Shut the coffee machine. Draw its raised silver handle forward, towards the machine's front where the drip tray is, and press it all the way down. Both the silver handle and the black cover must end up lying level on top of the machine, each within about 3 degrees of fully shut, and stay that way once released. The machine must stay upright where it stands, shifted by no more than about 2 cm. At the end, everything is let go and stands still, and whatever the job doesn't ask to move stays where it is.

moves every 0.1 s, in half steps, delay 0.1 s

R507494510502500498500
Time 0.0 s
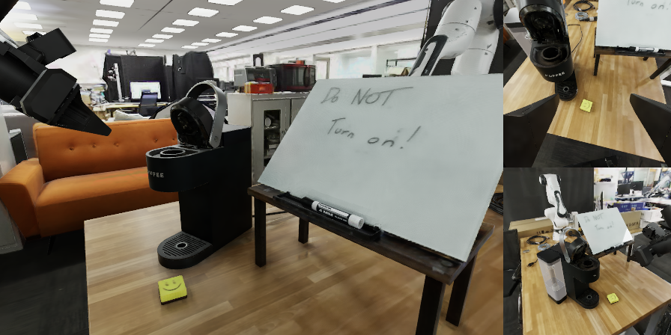C516 R441516357558564551567498426087

R526476540508496492500
R547454579515492485500
R563436614521490477500
R571426645528488474500
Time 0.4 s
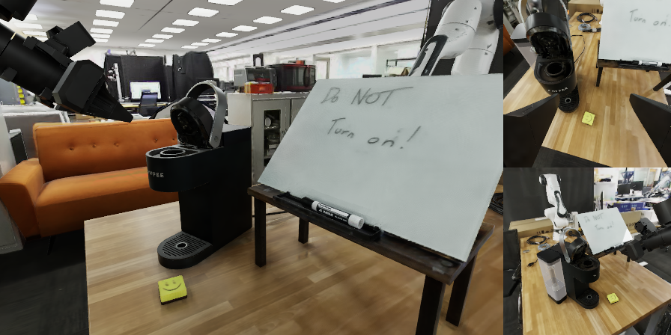C516 R448511368560556557570499428086

R573426661532488472500
R564432668534486472500
R550440663534486472500
R533456650532486476500
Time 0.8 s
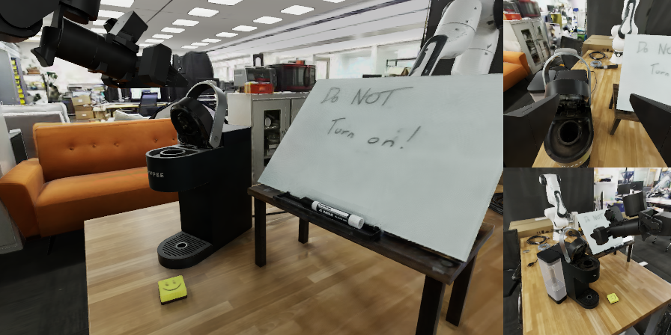C516 R462499400562530572576499435086

R521468625529490480500
R510480595523492485500
R505490558513494491500
R501494524504498496500
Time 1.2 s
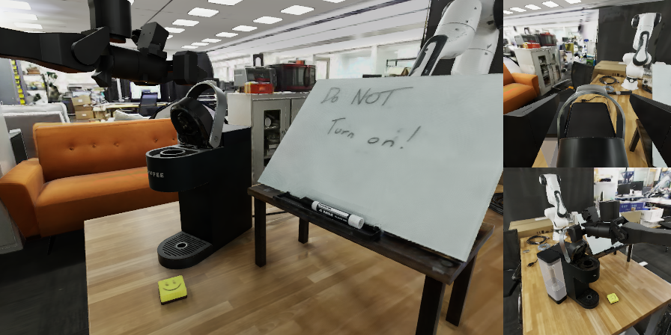C516 R466494424559510580580500440086

R500496504
hold
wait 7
R508504506500500500494
R513508513498500502494
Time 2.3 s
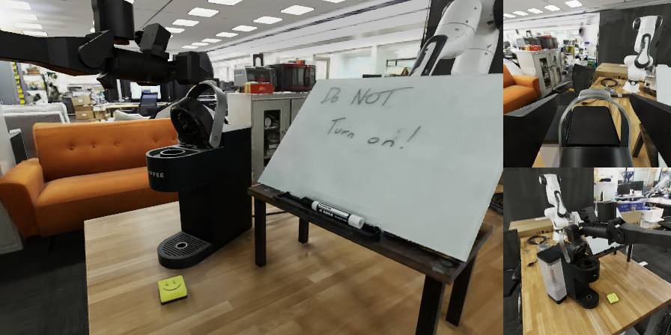C516 R466494426559508580581500441084

R513506515
R513508515
R513506513
R511506511498500502500
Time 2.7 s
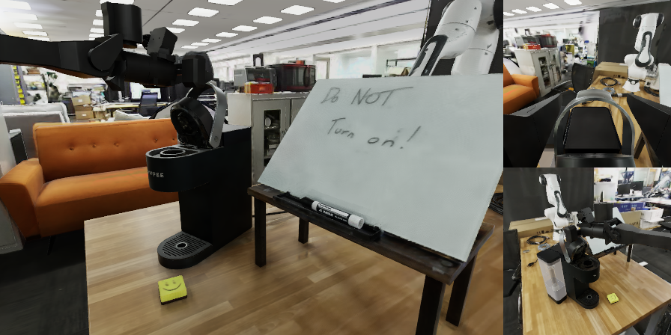C516 R469495428559509580580500440079

R510506509
R510504509
R508504508
R506502506500500500495
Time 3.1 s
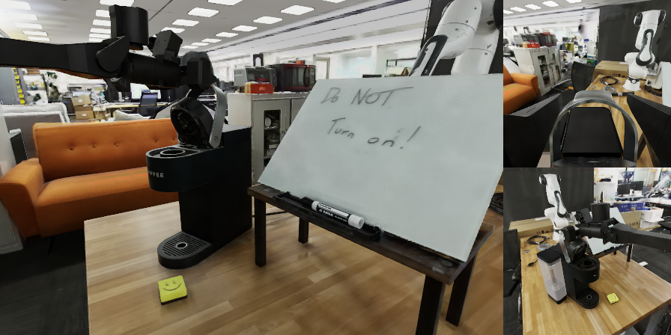C516 R471497430559511580580500440079

R506502508500500500495
R506502508
R506500506
R506504508
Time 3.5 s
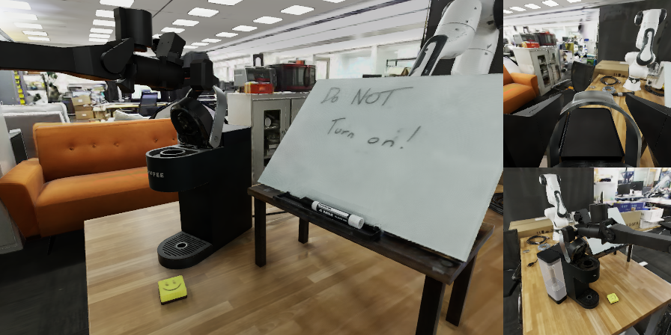C516 R472497431559511580580500440075

R506500506
R506502508
R506502508
R506502508
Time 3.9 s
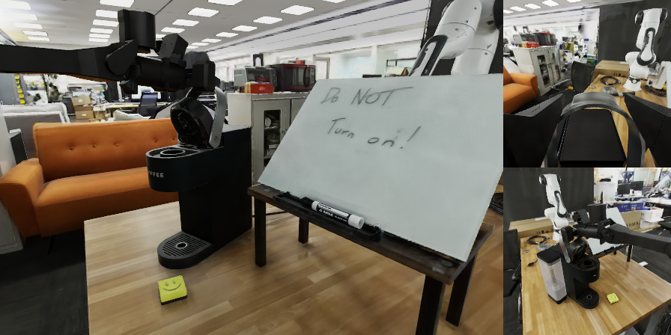C516 R473498433559511580580500440074

R506502508
R504502508
R502500504500500500460
R500500502500500500460
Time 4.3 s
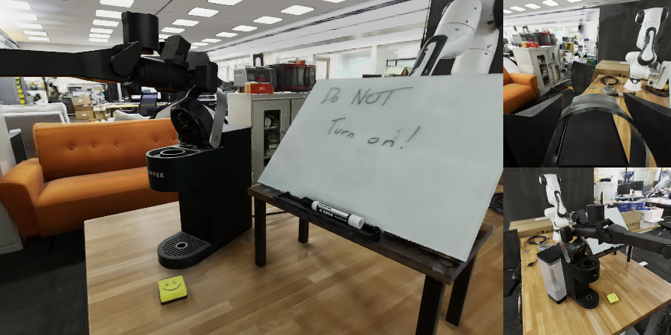C516 R474498434559510580580500441067

R500504500498500500460
R502506502498500502460
R504508500498500502460
R502508500500500502460
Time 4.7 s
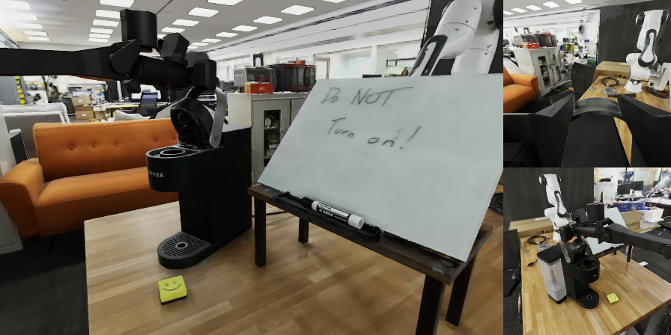C516 R473497435559510580581500441049

R504506498
R502504500
R502504500
hold
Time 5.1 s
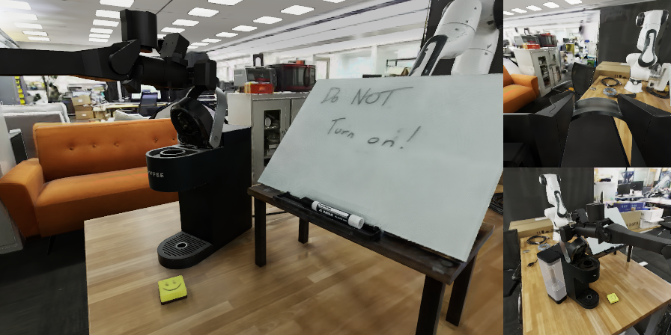C516 R473497435559510580581500441049

hold
R502504500
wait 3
R495498490496500502490
R487494481494500504490
R483494477494500504490
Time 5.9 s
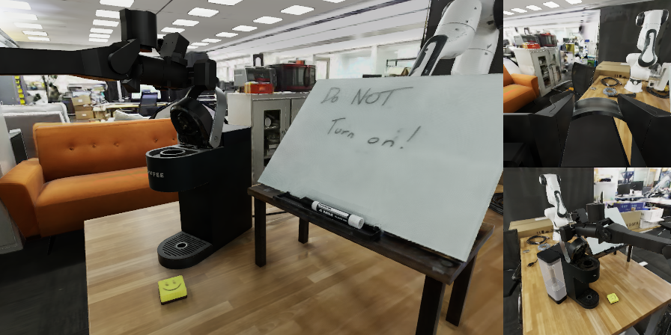C516 R473497434559511580581500441049

R483494477494500504490
R481496477494500506490
R483498477494500506490
R481498475494500506490
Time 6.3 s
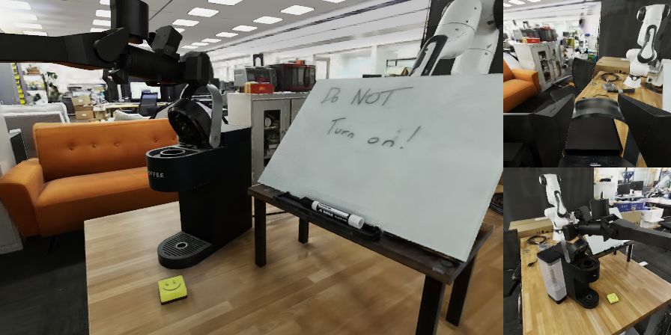C516 R469495429558516580581500441049

R483498477494500506490
R483500475496500504490
R481500475496500504490
R481504475
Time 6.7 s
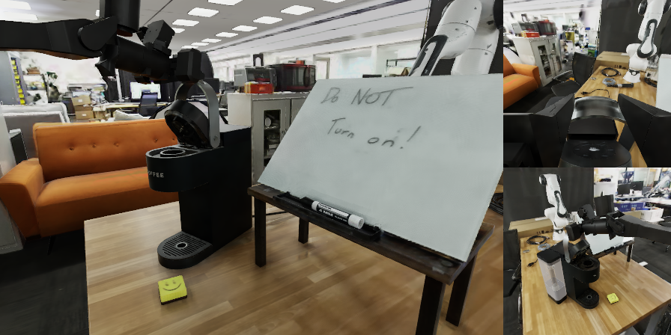C516 R466495425557521579581500441048

R483500479496500504490
R483504479
R481502477496500502490
R481508475496500504490
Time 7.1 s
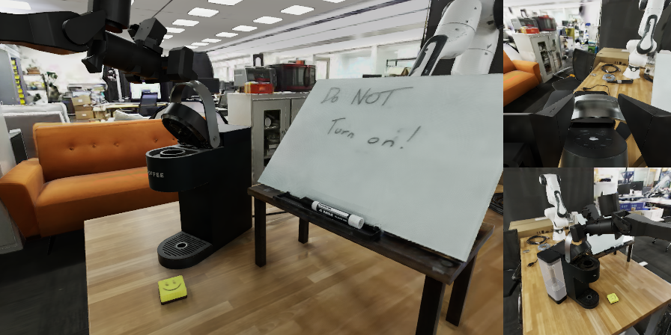C516 R463496420557524579581500442048

R483504477496500504490
R483508477
R483508477496502504490
R483512477496502504490
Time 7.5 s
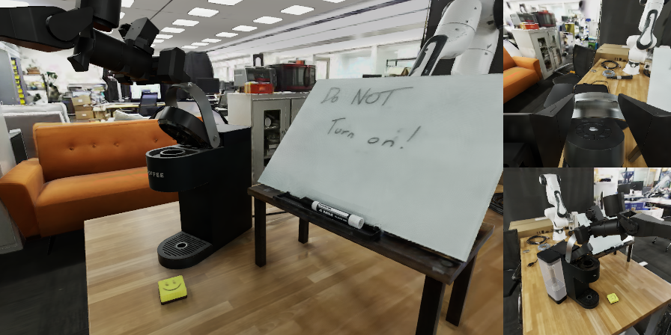C516 R459497416556527578581500442048

R485508477498500504490
R485512479496500504490
R485514479
R483516477496500504490
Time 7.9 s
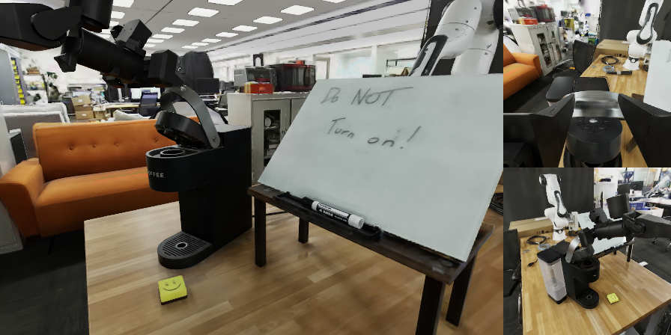C516 R456500412556531577581500442048

R485516481
R487516481496502504490
R487520481496502504490
R485520481496500504490
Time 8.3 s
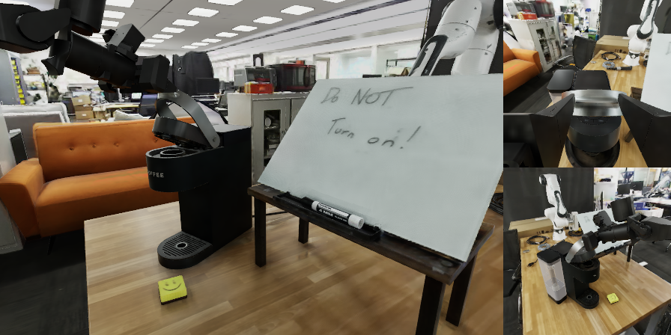C516 R453503408555534576581500442048

R489518483
R489520485496500502490
R489522483
R489522483498500502490
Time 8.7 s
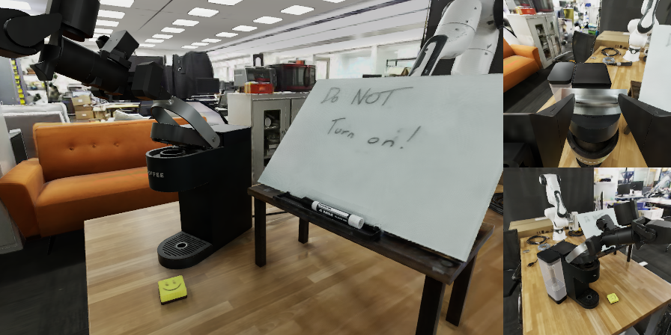C516 R451506404554537575581500442048

R489522485
R491524487498502502490
R491522487
R491522487498500502490
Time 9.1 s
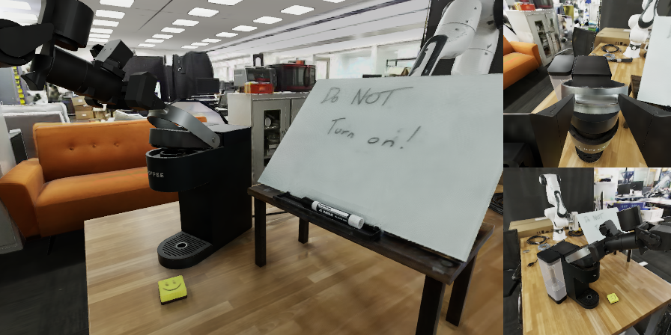C516 R449511402554538575581499442048

R493524488
R493524490498500502490
R494526492
R494528492498502502490
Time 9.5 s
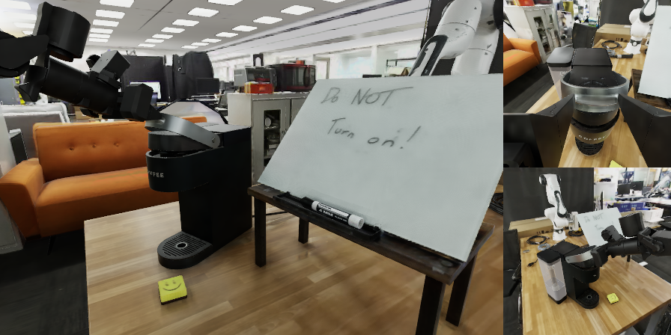C516 R447516399554540574581499442048

R494526492
R496516496
R498514496500500502490
R498516498
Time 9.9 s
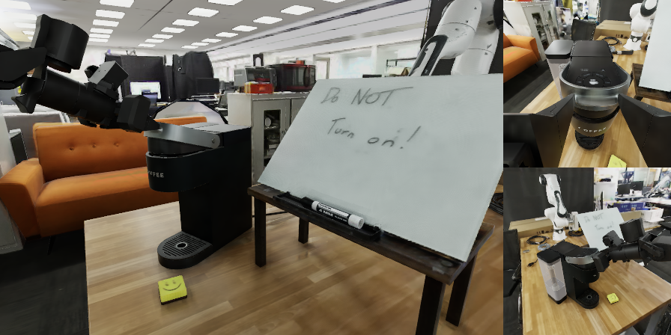C516 R446520398554542573581499441048

R498518498
R500516498498500502490
R500514498
R500512498
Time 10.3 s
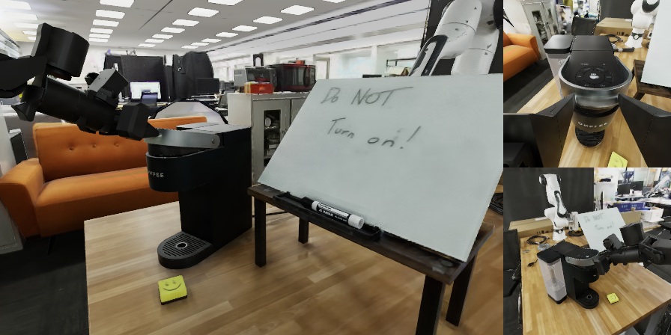C516 R445524397553543573581500442048

R500510500
R500508500
R500508500
R500508500
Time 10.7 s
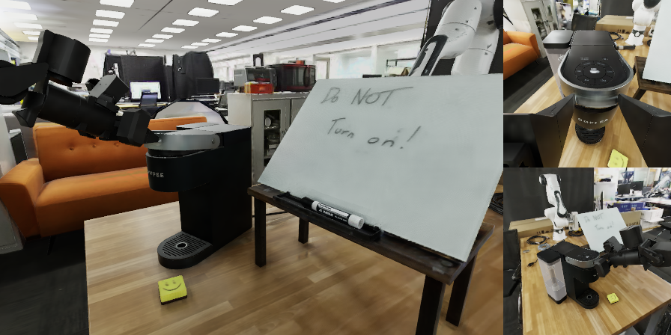C516 R445527397552544573581500442048

R500506502
R502504500
R502506500
R502504500
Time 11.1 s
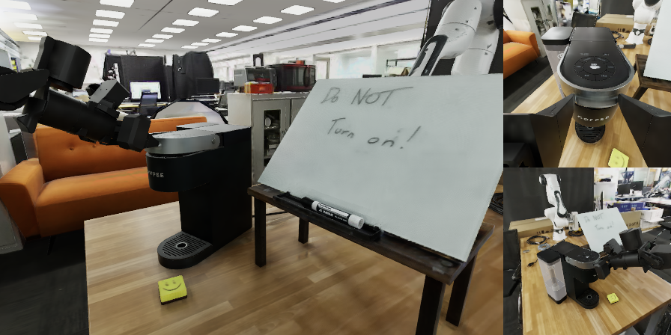C516 R445529397552544573581500442048

R502506500
R502504502
R502504500
R502502500
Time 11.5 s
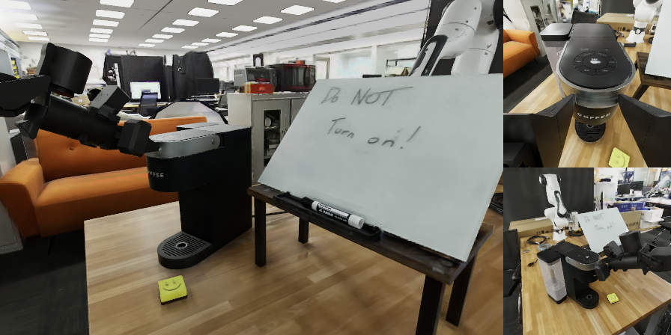C516 R445531397552544573581500442048

R502504502
hold
hold
hold
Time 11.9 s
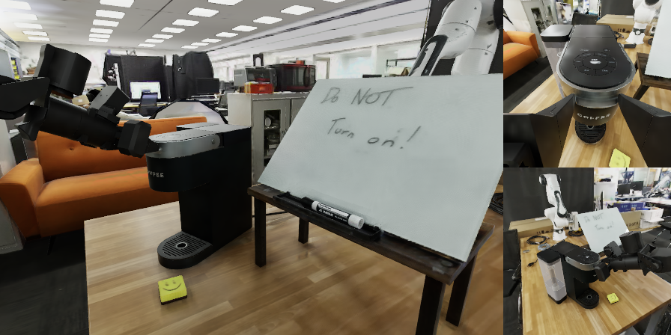C516 R445531397552543573581500442048

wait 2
R500496498500502500539
R498494496500502500539
R492490492500500500536
R485484487502498500514
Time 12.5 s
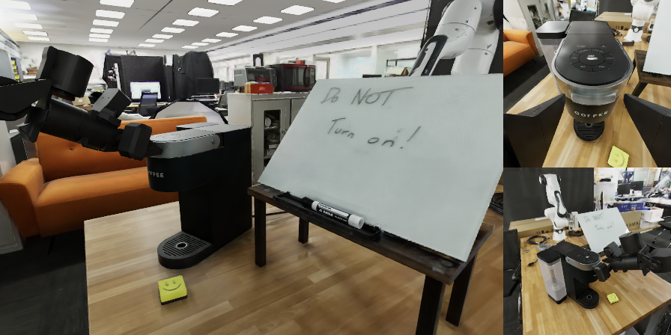C516 R446532396553545571580500440080

R489482491
R489482491
R485476487
R481472483
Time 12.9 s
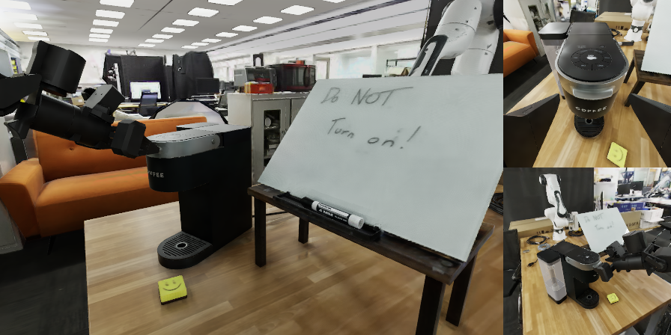C516 R444530393553545572580500440085

R481474483
R483476481
R483476481
R483476487
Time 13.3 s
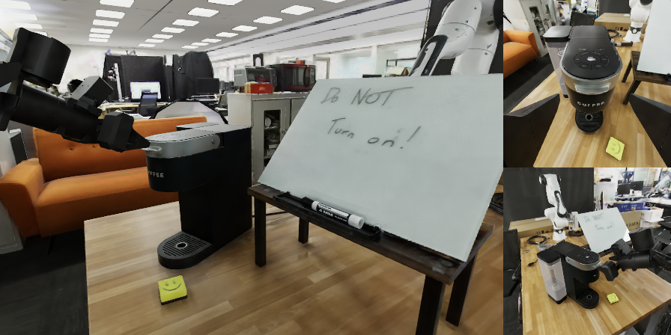C516 R441527390553545572580500440085

R490484493
R496490500
R496492502
R496490502
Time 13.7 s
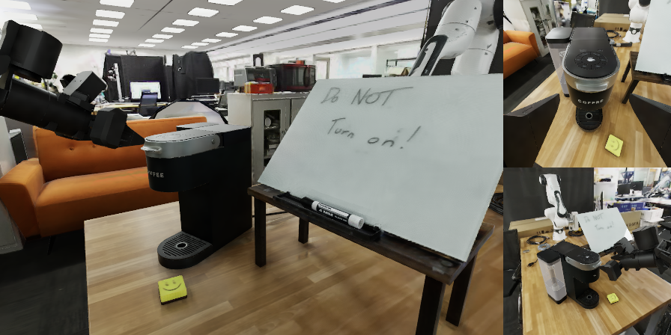C516 R439525388553545572580500440085

R496490502
R498490500
R498492502
R498496502
R500496500
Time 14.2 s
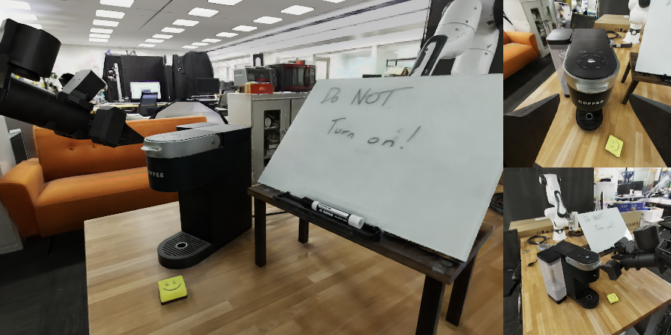C516 R439525388553544572580500441085

hold
hold
hold
hold
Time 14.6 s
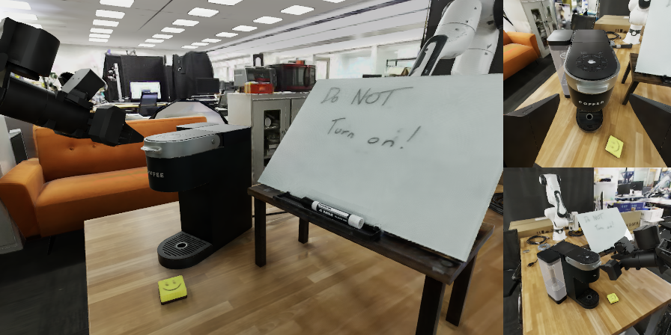C516 R439524388553544572581500441085

hold
hold
hold
hold
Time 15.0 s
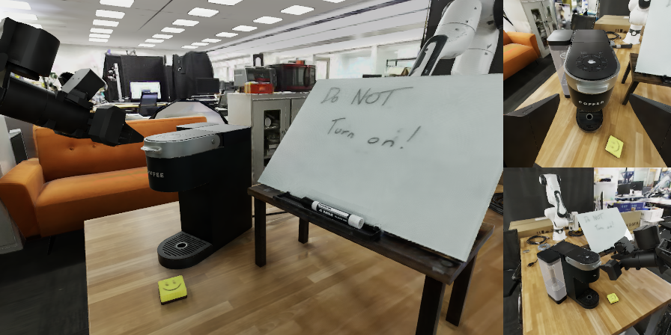C516 R439524388553544572581500441085

hold
hold
hold
hold
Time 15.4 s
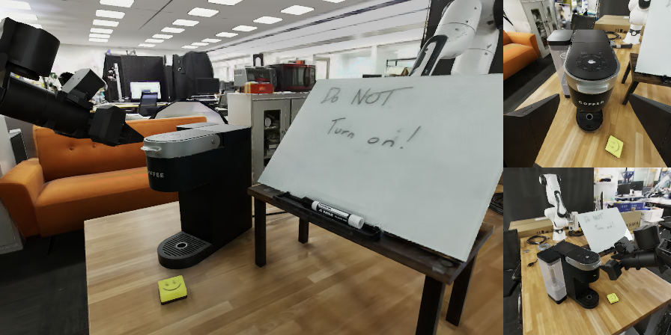C516 R439524388553544572581500441085

done
